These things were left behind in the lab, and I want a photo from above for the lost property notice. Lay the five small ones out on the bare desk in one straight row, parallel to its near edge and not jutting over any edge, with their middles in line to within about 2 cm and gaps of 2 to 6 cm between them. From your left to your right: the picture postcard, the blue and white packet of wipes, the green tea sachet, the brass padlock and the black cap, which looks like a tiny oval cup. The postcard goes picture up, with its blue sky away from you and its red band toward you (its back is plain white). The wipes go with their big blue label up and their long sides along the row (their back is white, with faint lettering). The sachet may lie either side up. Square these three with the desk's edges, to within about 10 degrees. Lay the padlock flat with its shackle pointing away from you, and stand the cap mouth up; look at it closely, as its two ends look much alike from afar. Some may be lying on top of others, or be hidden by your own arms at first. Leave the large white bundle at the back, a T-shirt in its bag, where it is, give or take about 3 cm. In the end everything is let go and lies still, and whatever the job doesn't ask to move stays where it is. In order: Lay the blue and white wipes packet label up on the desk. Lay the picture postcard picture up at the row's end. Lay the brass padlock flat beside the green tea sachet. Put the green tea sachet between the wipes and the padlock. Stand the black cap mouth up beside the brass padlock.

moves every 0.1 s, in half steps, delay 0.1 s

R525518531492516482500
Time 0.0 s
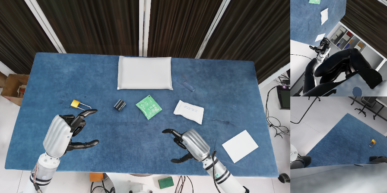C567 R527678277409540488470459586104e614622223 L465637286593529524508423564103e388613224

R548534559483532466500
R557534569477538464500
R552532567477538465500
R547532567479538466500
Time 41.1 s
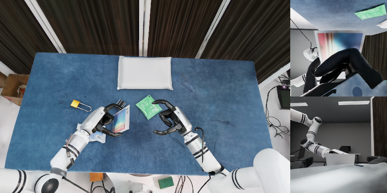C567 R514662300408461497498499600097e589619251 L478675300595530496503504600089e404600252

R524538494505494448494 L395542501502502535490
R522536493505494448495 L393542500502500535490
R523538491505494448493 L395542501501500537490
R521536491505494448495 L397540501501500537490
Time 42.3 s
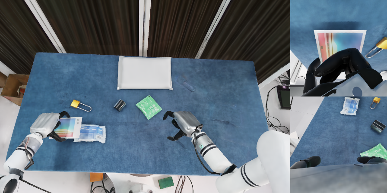C567 R529687296428569489482497598068e576592260 L417700300548588496505502600089e398595246

R515540489504494450493 L405544496501500532490
R513538488506494451495 L412548494501500530490
R501524487502494473500 L448542497500500517490
R490508492500496494500 L478536496
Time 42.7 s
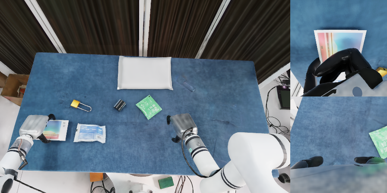C567 R533695295456589489478501598059e562592262 L399708300528596497505502600089e398600245

L497522497
L500510496
L498502499499500502519
L496500499499500502519
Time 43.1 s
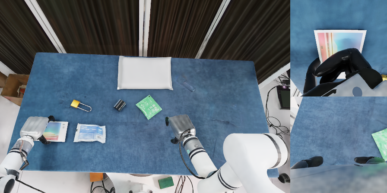C567 R533695294457590489477501597059e560593262 L398712300527596497505502600089e398604245

L498500499500500500516
L500500500500500500505
hold
hold
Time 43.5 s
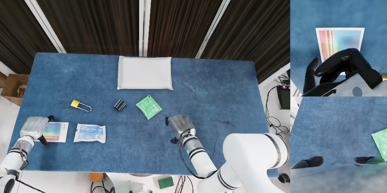C567 R533695294458590489477501597059e560593262 L398712300526596497505502600096e398604245

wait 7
L504478512500502500500
L509458523500506500500
L523462569502518505485
L538482602503526508485
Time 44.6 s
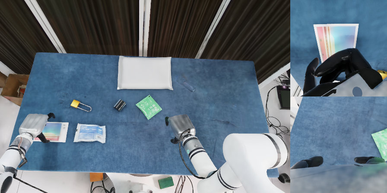C567 R533695294458590489477501597058e560593262 L399708303526596495508503600096e399601247

L551492620503530508478
L554498617501532509486
L552500616501532509480
L552500616502532511487
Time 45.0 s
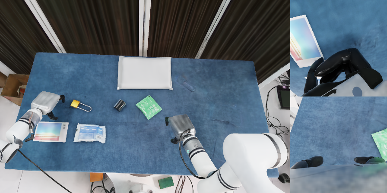C567 R533695294458590489477501597058e560593262 L408705327521597493526501596068e407603254

L531506565502522511495
L517508517502512507500
L502508494
hold
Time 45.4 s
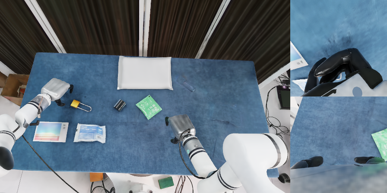C567 R533695294458590489477501597058e560593262 L414705338516598492538502593057e414611258

hold
hold
L514514492
L527522487
L529522485499496497500
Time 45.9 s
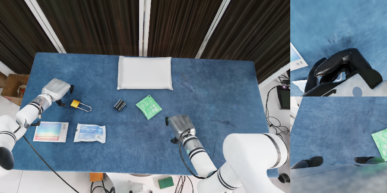C567 R533695294458590489477501597058e560593262 L415707338515599492538502592057e414611258

L523514491
L519510494
L517508496
L517508494
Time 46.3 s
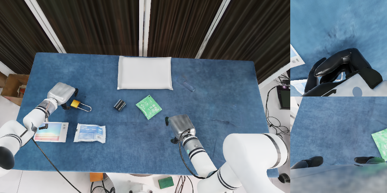C567 R533695294458590489477501597058e560593262 L419710335516598492537502593057e414611258

L517508496
L514506497
L514506497
L514508497
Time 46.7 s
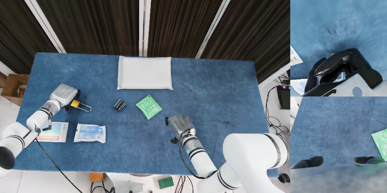C567 R533695294458590489477501597058e560593262 L421711334516598492536502593057e415612258

L511506498
L507502498498500499460
L504500500498500499460
L504498501500500500471
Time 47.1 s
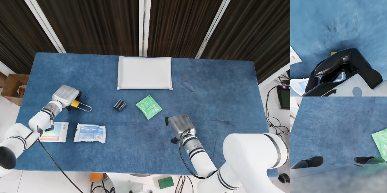C567 R533695294458590489477501597058e560593262 L422713334516598491536502593034e415612258

L502500501500500500471
L502500501500500500471
hold
hold
hold
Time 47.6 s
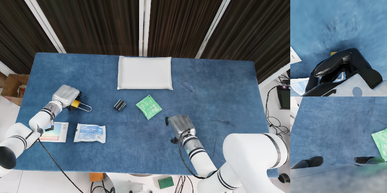C567 R533695294458590489477501597058e560593262 L423713334516598491536502593034e415611258

hold
L508480497500498500490
L517460494500496500490
L549462482501486498490
L574476468503478499490
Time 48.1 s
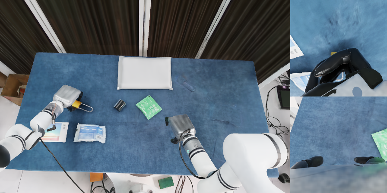C567 R533695294458590489477501597058e560593262 L426709332514599492535503594034e415606259

L607492449499470491490
L612494448500468494490
L619498445500468496490
L619502440499470497490
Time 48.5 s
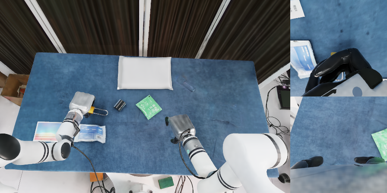C567 R533695294458590489477501597058e560593262 L445707323516599495517502599034e425601264

L618500442499470497490
L619502440499472497490
L619502440501472498490
L618504438500472500490
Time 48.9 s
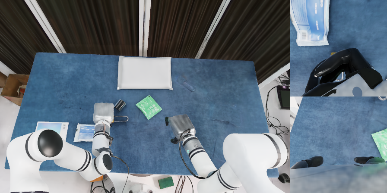C567 R533695294458590489477501597058e560593262 L469707311518598499495502600034e446607267

L609508443500474500490
L602512447500476500490
L558522466500486500490
L523530485
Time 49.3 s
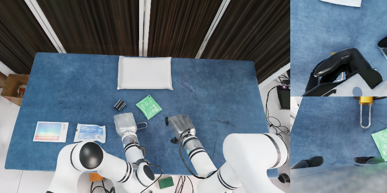C567 R533695294458590489477501597058e560593262 L489708301518598502479502598034e466616263

L498518499
L498506499
L497500501500498500520
L497500501500498500520
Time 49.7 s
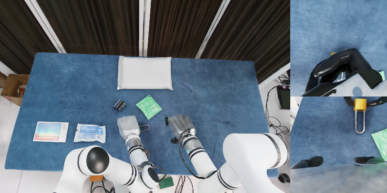C567 R533695294458590489477501597058e560593262 L491711300518598502478502597034e469619261

L497500503500498500517
L497500503500498500505
hold
hold
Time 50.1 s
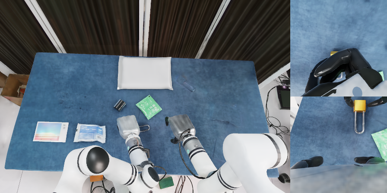C567 R533695294458590489477501597058e560593262 L491711300518598502477502597042e468619261

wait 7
L500478504498506499505
L501458509494512500505
L502462524485524499510
L502478533478534496510
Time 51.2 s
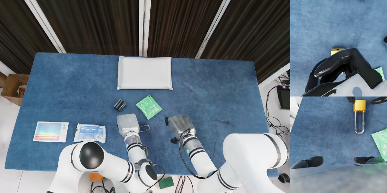C567 R533695294458590489477501597058e560593262 L491707301518598496484507598045e464614264

L501486541478540496513
L501488543482542497510
L503490544485544499514
L502490546490544498511
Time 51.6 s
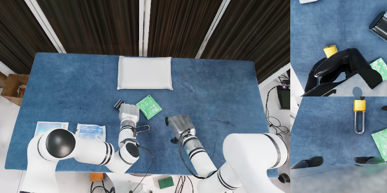C567 R533695294458590489477501597058e560593262 L492705308514596476514522597057e451603268

L504488546494544498514
L502490546498546499511
L502490546503546497515
L502492546508546495512
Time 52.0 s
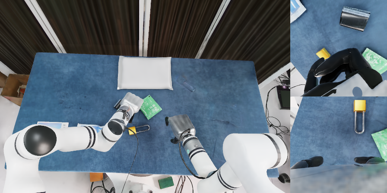C567 R533695294458590489477501597058e559593262 L493703318505595470544525586072e442598268

R451514509 L501494543512544492515
R400530520 L501494541516542487511
R366536520 L501496537518538481513
R369538519 L502500533519536479509
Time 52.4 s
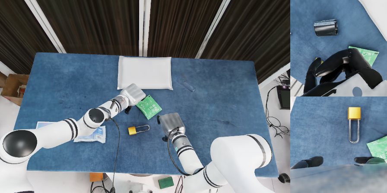C567 R521699297458590490478501597058e552596261 L493701327504598479571512570088e431606266

R371538519 L502504516509520486506
R370538521 L504506495498504493500
R421524511 L507502494
R470508499 L503500497
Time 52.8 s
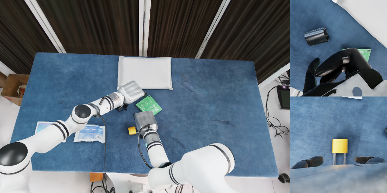C567 R497706302458590489477501597058e538603258 L493701331509598484579503561092e424618261

hold
hold
hold
hold
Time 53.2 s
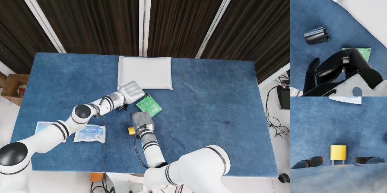C567 R495706302458590489477501597058e537605257 L493701330509598484579503561092e424618261

R494512500
R490520498
R489524494
R491520495
R493518495
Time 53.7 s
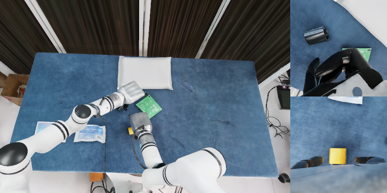C567 R493709302458590489477500597058e535608256 L494701330509598484579503561092e424618261

R494514498
R497514497
R496516499
R497516497
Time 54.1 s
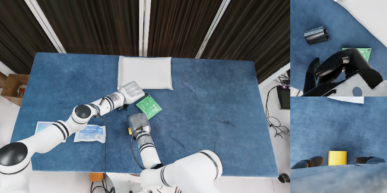C567 R492712301458590489477500597058e535610255 L494701330509598484579503561092e424618261

R499508497498502499460
R501504498498502499460
R500500500499500502471
R500500500499500502471
